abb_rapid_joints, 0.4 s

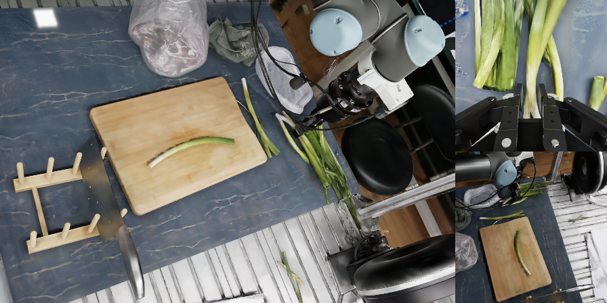R joints 17 -65 87 -111 -89 7, 584 285 24, 0 0 -100, 20 -98 0, 24. Camera 788 -391 762, -23 51 -83, 39 83 40
MoveAbsJ [16.7,-64.8,86.5,-110.6,-89.0,6.5], vmax, fine, tool0;
g_MoveTo 23.6;

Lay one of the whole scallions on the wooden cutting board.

MoveAbsJ [16.7,-64.3,87.2,-111.7,-89.0,6.6], vmax, fine, tool0;
g_MoveTo 24.1;
